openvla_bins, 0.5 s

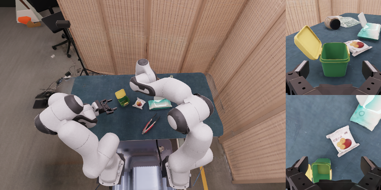R -23 -55 1223, -7 47 88, 54 76 -36, 85. L -254 80 1293, 79 -30 54, 56 72 -41, 85. Camera 1242, 2 -53 -85

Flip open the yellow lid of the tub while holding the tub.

done
